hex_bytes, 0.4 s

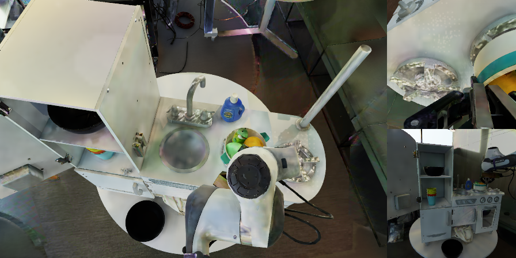R 200 684 242, 33 86 39, -76 0 64, 5. Camera 1210, 0 89 45, 100 0 0

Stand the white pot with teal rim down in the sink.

7958017527FC7FA801FF1
